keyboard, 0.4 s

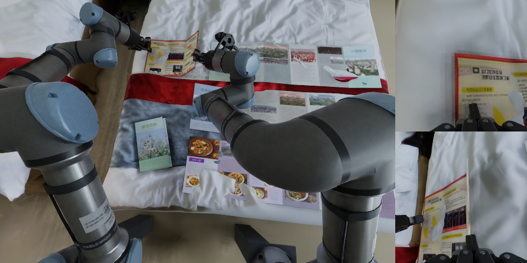R -34 663 536, -56 60 57, 71 71 -5, 2. L -263 712 637, 35 88 32, 94 -35 -8, 1. Camera 738, -4 96 29, 100 4 0

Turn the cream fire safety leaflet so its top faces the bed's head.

R> x2 L> x1
